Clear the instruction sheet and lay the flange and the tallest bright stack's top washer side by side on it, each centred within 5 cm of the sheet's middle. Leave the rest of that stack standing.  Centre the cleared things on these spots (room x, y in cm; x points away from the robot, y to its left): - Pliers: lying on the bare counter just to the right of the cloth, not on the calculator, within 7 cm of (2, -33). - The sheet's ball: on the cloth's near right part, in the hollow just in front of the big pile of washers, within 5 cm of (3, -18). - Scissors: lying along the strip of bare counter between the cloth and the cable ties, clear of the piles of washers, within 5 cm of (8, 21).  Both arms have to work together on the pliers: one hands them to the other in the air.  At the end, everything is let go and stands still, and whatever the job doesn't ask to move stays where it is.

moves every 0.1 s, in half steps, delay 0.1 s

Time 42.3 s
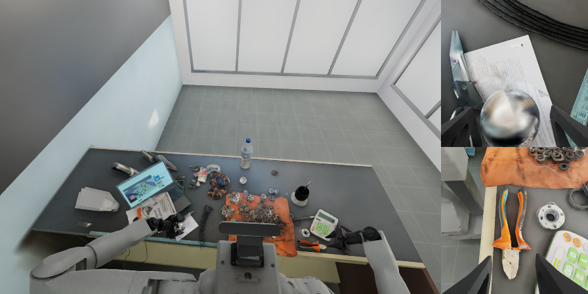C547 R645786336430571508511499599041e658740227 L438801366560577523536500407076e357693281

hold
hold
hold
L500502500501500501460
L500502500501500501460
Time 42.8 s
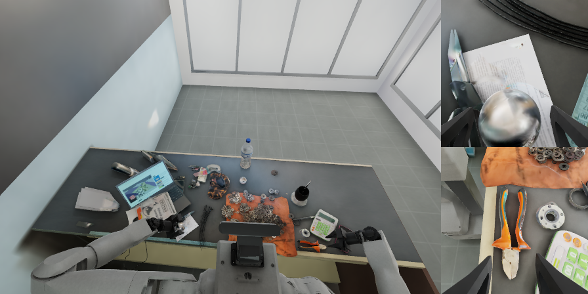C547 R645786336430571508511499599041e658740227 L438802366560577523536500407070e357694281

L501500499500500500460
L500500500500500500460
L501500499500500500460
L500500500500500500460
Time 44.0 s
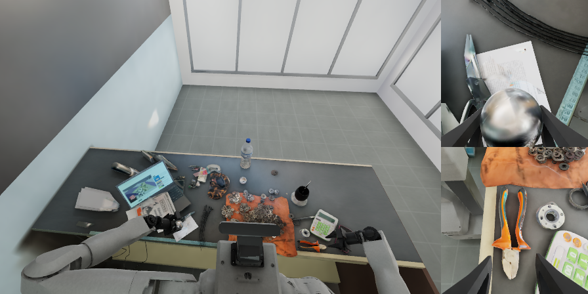C547 R645786336430571508511499599041e658740227 L436794365557579522537500407054e357684281

L510484510
L510484510
L510486510
L506490506
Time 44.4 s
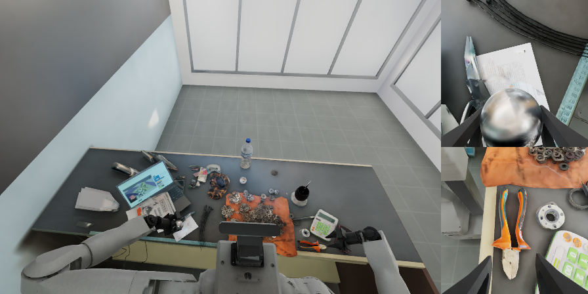C547 R645786336430571508511499599041e658740227 L436793365558578523537500407054e357684281

L503496503
hold
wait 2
L528496497
L557492494
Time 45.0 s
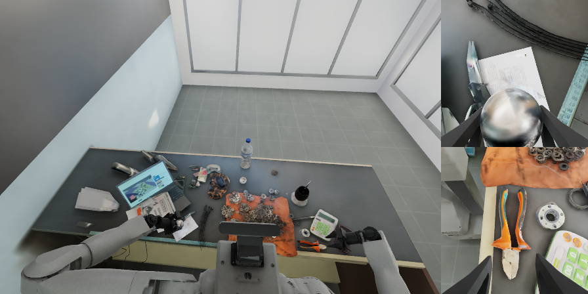C547 R645786336430571508511499599041e658740227 L437792366558578523537500407054e357685281

L581490490501504499490
L585492488
L581496490
L554498494500502500490
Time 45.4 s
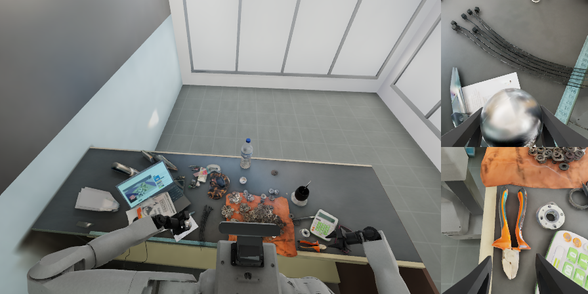C547 R645786336430571508511499599041e658740227 L453790364558578522536500407054e357693282

L557496494
L561500496500502500490
L576498494500504500490
L564498490
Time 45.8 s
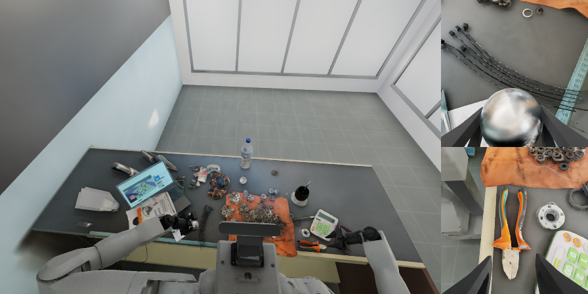C547 R645786336430571508511499599041e658740227 L461790364558579522535501406054e358703283

L562498491
L564500493
L578500495503502500490
L568494491501504496490
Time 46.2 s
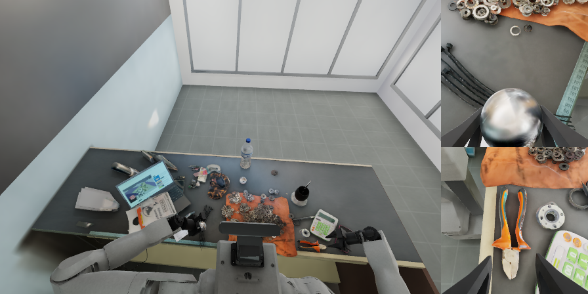C547 R645786336430571508511499599041e658740227 L473791362557579521534501406054e360716285

L565498488500504497490
L564502493500504500490
L579500494
L566492493500504494490
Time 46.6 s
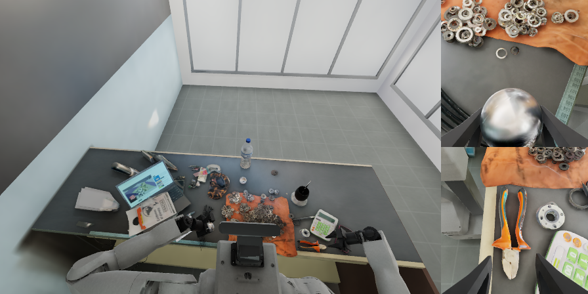C547 R645786336430571508511499599041e658740227 L485791361558579520532500405054e365731288

L564494490
L564498496
L579500494503502500490
L569492490501504496490
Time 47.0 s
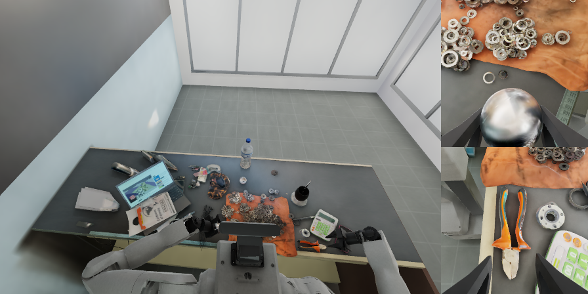C547 R645786336430571508511499599041e658740227 L496792360558579519531500405054e372743292

L564492490
L565496494503502500490e541542538
L581498493e552548549
L564490493501506496490
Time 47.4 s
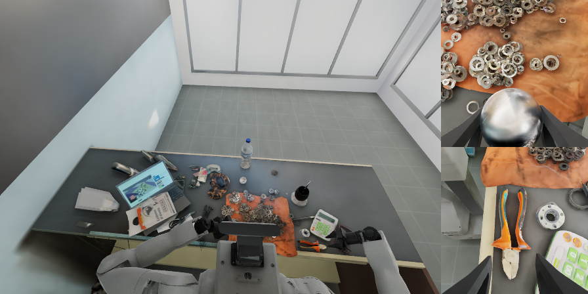C547 R645786336430571508511499599041e658740227 L511793357559579517530499404054e381754299

L562486500503504497490
L564494501
L579498494501502501490
L566486493501506496490e531492573
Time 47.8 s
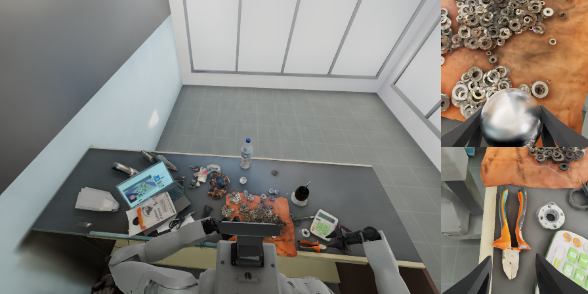C547 R645786336430571508511499599041e658740227 L520793356559579517529499404054e387758306

L568484503506504497490e540494576
L574488508507502499490
L585488503504504499490
L565490491501506499490e545496562
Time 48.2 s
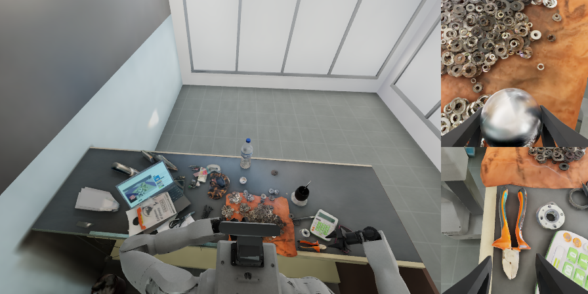C547 R645786336430571508511499599041e658740227 L534793356560578518528500404054e396758320

L564490490501506499490e547498558
L565486503506502497490
L581490507507502499490
L566494487e553498552
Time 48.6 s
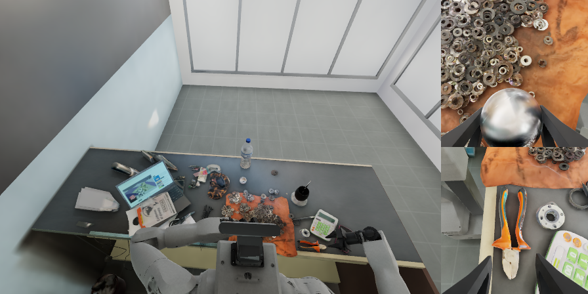C547 R645786336430571508511499599041e658740227 L544793355560578517527500404054e404759329

L565492480499506499490e554494551
L568488500
L581490510510500499490
L565492488503506497490e558496541
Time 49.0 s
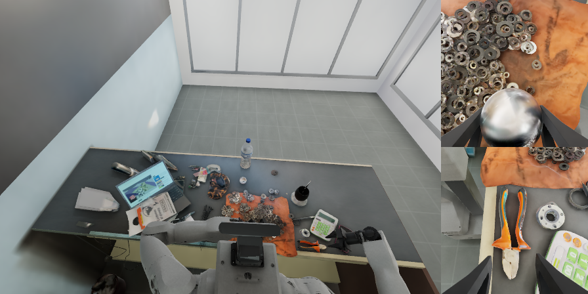C547 R645786336430571508511499599041e658740227 L556793354560578516525500403054e415760337

L564494476499508499490e557488545
L566494490
L582488514510500499490
L565488494504504496490e560486539
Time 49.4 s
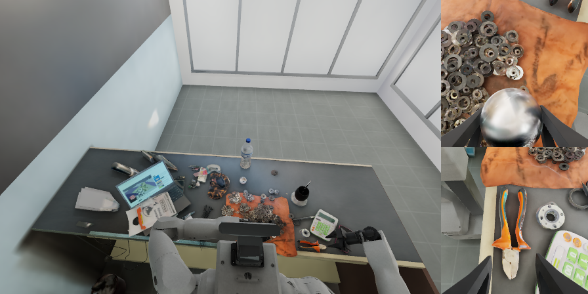C547 R645786336430571508511499599041e658740227 L570793353561578515524500403054e428760344

L562500477500506497490e555476544
L558504490
L565498511510502499490
L559496500506504497490e557478534
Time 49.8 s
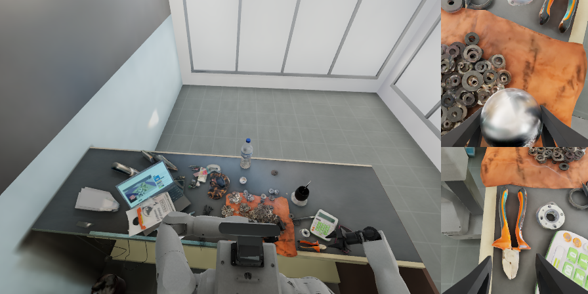C547 R645786336430571508511499599041e658740227 L579795350561578513522499402054e437759350

L541498487e538464538
L524504496
L517504511507500499490
L513514507e513486513
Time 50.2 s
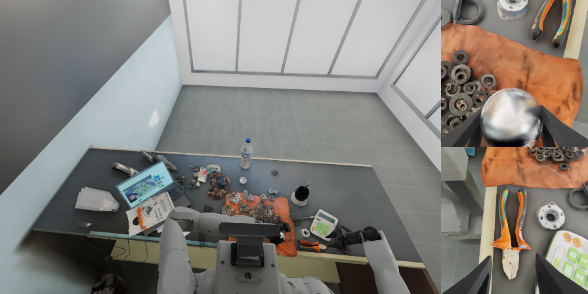C547 R645786336430571508511499599041e658740227 L585797350562578512520499402054e444755355

L510516496e511484514
L513508496
L516498504504500496490
L514504503
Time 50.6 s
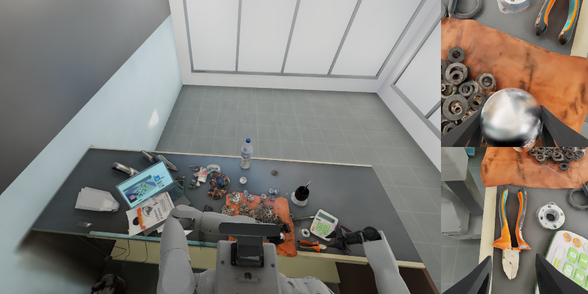C547 R645786336430571508511499599041e658740227 L586800349561578511520498402054e445753356

L510510499
L508506494
L508500494
L507496496
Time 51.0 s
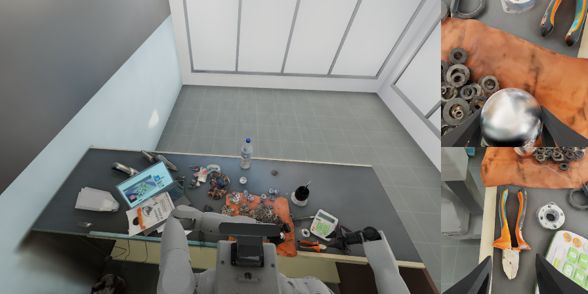C547 R645786336430571508511499599041e658740227 L587802350561578512521499402054e446754356

L507496496e506494506
L507496496e506494506
L506494497
L504496499
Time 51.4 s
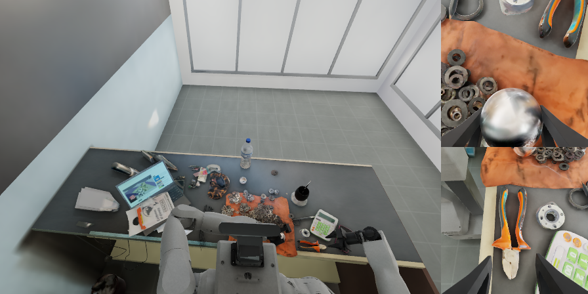C547 R645786336430571508511499599041e658740227 L587802349562578512520499402054e446753356

hold
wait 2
L501502499
L501506499
L500510500
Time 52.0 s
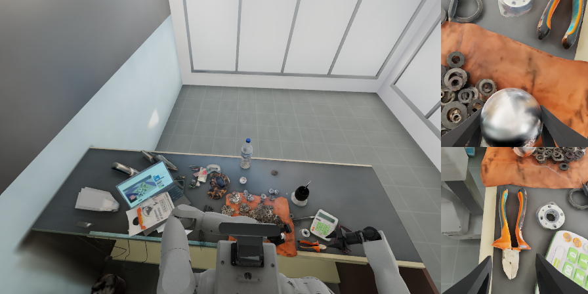C547 R645786336430571508511499599041e658740227 L588802349562578513520500402054e446753356

L500514500
L499514501
L497518500
L500500500500500500490
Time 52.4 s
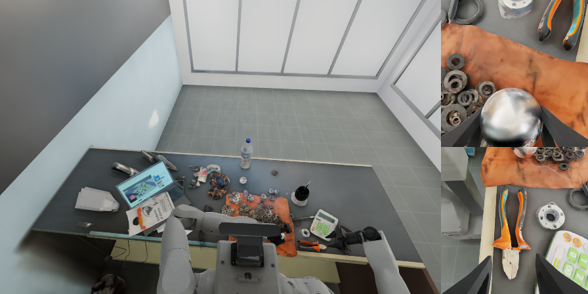C547 R645786336430571508511499599041e658740227 L588802350563577513520500402054e447753356

L500500500
hold
hold
hold
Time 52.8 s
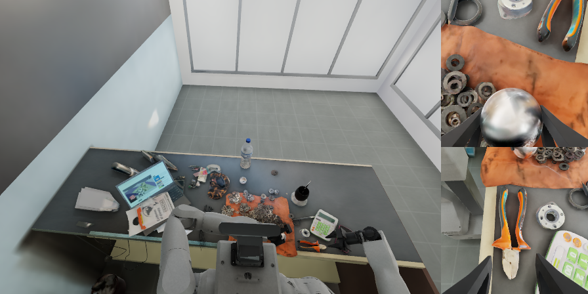C547 R645786336430571508511499599041e658740227 L588802349563577513520500402054e447753356

L499502499500500500523
L499502501500500500523
L499502499500500500522
L492516500499500504505
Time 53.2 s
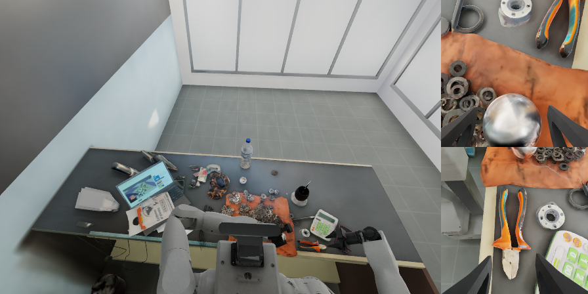C547 R645786336430571508511499599041e658740227 L590799350565575514520501402075e447753356

L490518496
L492514497
L496508499
L497504500
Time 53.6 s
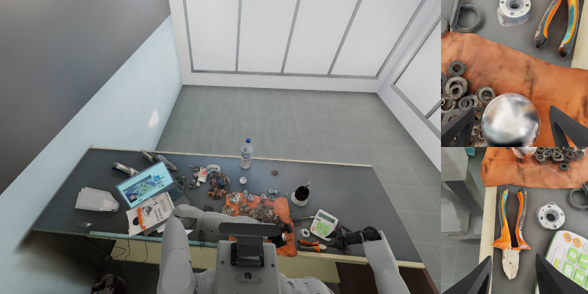C547 R645786336430571508511499599041e658740227 L589800349564576513519500402075e447753356

L497504500
hold
hold
hold
hold
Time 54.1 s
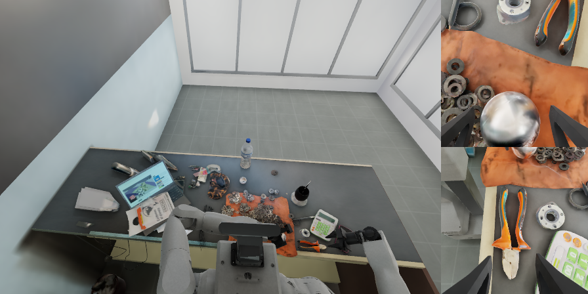C547 R645786336430571508511499599041e658740227 L589801349564576513520500402075e446753356

hold
L486476497500500500507
L473452496500500500507
L458438497501500499513
L451436504503498497510
L443442506503498500506
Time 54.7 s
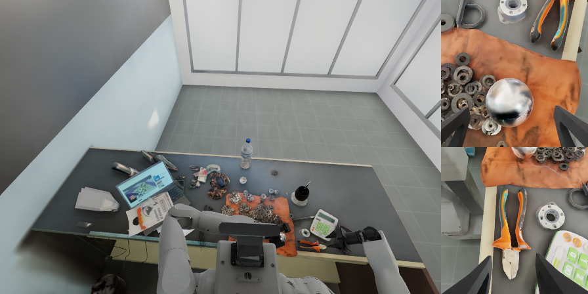C547 R645786336430571508511499599041e658740227 L583793348564576512520499402086e442751357

L463468503
L458482509501496499500e458468506
L443488512501494499500e441470497
L421488517501490499500
